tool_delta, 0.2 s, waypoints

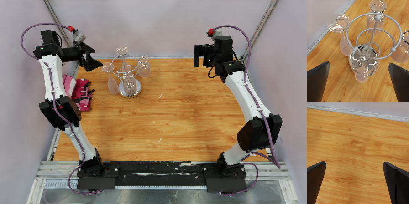R 233 670 639, -13 47 87, 99 0 15, 93. L -287 645 636, 82 30 49, 52 -1 -85, 93. Camera 968, -2 86 51, 100 2 0

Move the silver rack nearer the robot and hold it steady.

R500500500 L506503498498503499500
